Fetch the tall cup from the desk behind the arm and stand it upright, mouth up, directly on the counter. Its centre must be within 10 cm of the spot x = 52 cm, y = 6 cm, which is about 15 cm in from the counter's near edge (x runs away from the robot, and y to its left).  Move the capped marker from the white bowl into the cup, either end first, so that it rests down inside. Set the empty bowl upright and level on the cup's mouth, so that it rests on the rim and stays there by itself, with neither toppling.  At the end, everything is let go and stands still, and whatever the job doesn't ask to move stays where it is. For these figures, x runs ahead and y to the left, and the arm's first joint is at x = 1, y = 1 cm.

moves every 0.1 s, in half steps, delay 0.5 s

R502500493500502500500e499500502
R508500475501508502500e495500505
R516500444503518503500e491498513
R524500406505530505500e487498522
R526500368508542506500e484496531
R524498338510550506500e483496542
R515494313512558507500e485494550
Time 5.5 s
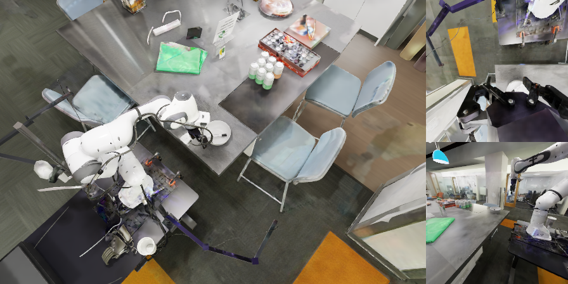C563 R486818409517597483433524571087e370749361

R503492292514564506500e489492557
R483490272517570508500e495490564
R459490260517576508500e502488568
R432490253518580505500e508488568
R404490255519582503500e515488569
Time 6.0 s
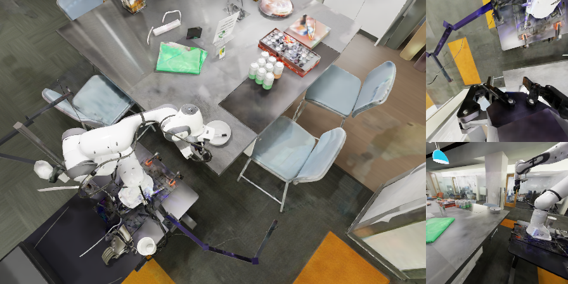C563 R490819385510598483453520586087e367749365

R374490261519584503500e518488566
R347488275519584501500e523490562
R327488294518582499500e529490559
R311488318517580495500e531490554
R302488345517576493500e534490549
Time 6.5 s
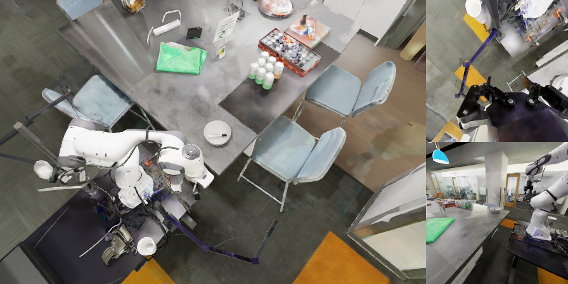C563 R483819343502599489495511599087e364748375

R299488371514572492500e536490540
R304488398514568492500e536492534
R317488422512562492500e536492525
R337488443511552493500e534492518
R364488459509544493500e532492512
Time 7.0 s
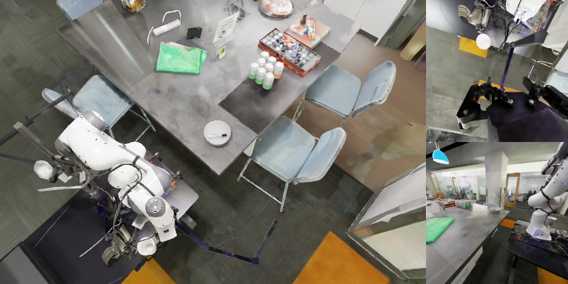C563 R447818298501600500552500585087e366747388

R395488473507534496500e526492505
R433490483505522496500e522494498
R466490491505512496500e517494493
R488492495506504498500
R497492497
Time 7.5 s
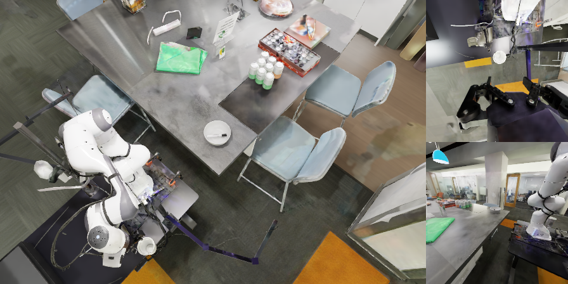C563 R411818283507600503581492558087e370747395

R498492499
R498490499
R498488499
R497490497
R497494497
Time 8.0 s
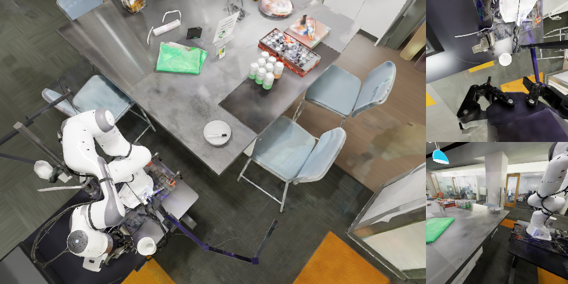C563 R403818281508600504586491550087e372747396

hold
hold
hold
hold
hold
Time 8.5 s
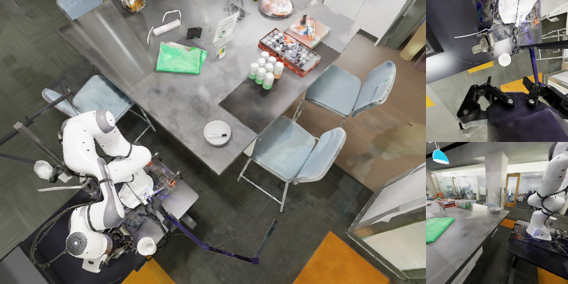C563 R403817281509599505586490550087e372746395

hold
R501524504498500501460
R502548506498500501460
R503594510498500501460
R503632512498500499464
R504662513496500499473
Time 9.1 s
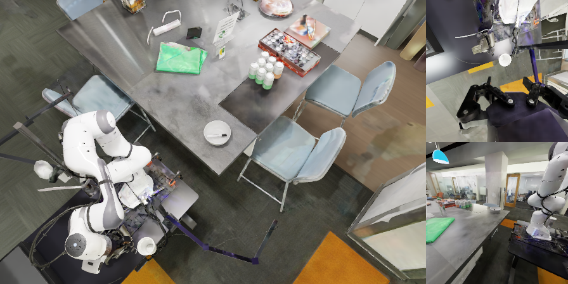C563 R403817281509599506586489550087e373746394

R502676516496500499482
R502680516496500499491
R504680515
R506668515
R509656512
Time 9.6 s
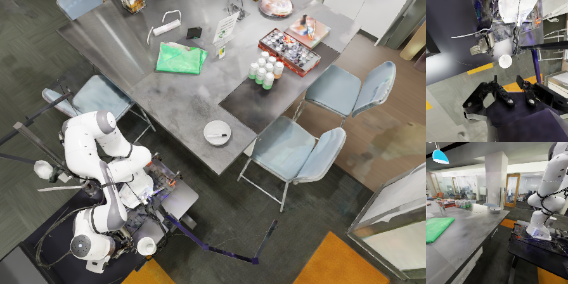C563 R403831282509599507586489550048e374746393

R515624508
R518596505
R517558502
R515532500
R513514501495498497500
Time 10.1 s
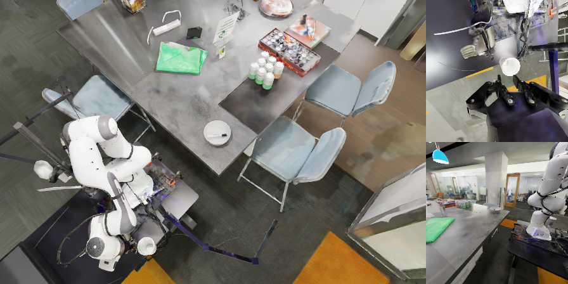C563 R403859284509599507587489549039e377744388

R513506503495498497500
R513504503495498495500
R513504503495498495500
R514504505
R510502506
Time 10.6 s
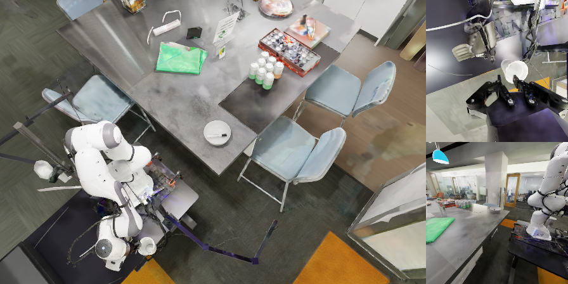C563 R403873285507599508587490549039e382743379

R508498506
R503496503
R501496502
hold
hold
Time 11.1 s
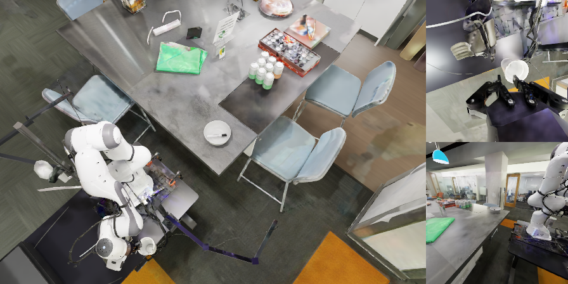C563 R405874285509599506586490550039e381743379

hold
hold
hold
R500530500
R502560501
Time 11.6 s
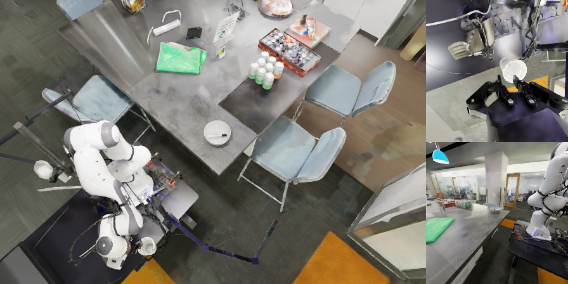C563 R405874285510599505586489550039e381744380

R505578503
R502584501
R501574498
R498562494
R498542492
R496526493
R496514493
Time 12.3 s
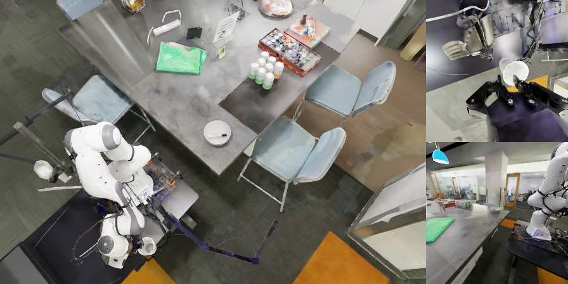C563 R406880286511599504586488550039e382744377

R498506492
R498504492501500502460
R498504492501500502460
R498504494501500502462
R500502494501500502472
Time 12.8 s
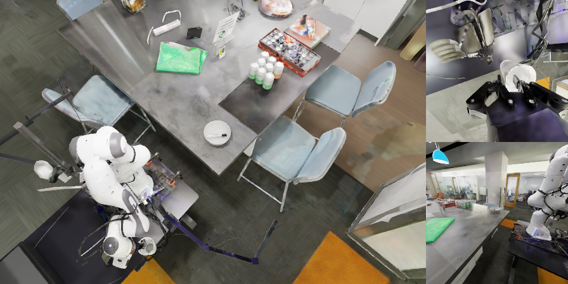C563 R406889287510599505586489550039e389744369

R499500496501500502481
R499500496500500500490
R500500500500500500495
R500498500500500500495
R501498502500500500495
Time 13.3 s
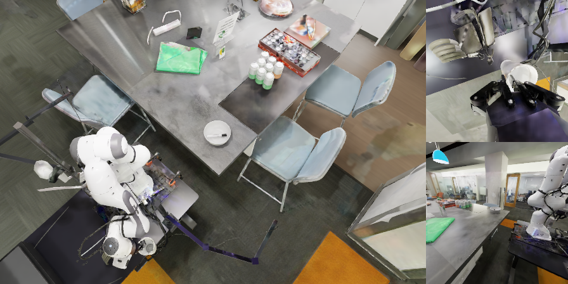C563 R406889286510599505586489550014e390744368

R501468502
R501438502
R504384501
R508336500
R518298499499500496495
R523280500497498497495
R541282497496492499495
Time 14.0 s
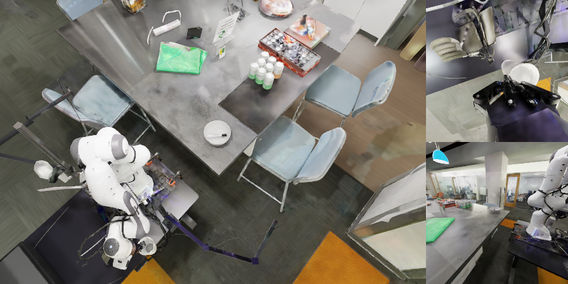C563 R406889286508600505585490551004e388744370

R552292494496488501495
R580318497497480503495
R606340500499474504495
R634376526500470506495
R652400547502466506495
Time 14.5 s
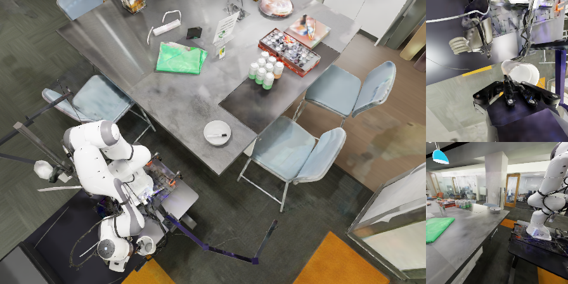C563 R410863284510599507584488554004e379744382

R656430575502466506495
R652448591501466504495
R645462603501468504495
R640470611501468504495
R632476619501468504495
